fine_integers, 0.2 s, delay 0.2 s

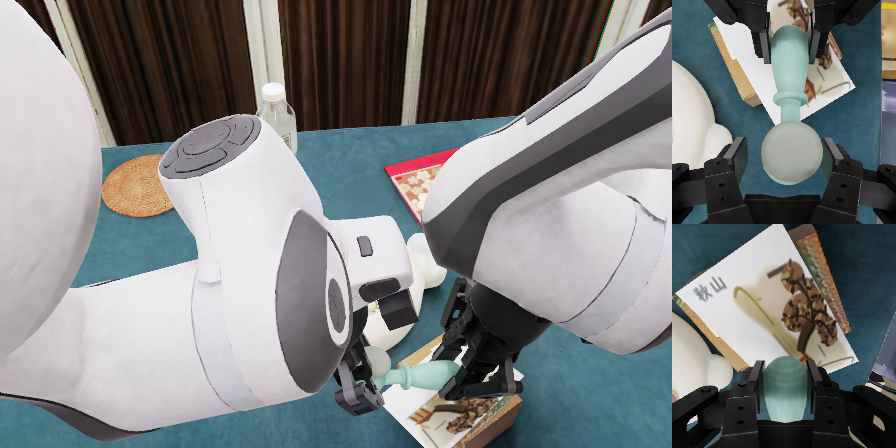R 300 -139 110, -4 37 -93, -100 -9 0, 29. L 295 -47 132, 3 -31 -95, -100 -10 0, 52. Camera -3 -9 665, 69 -3 -72, -6 -100 -2
30044,-13887,10984,-21082,19271,4099,2856,29538,-4731,13218,21544,-19534,3517,5229

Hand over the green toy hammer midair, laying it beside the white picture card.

29511,-16363,11073,-21973,18384,4230,6,29208,-3420,15582,21479,-19608,3490,8500
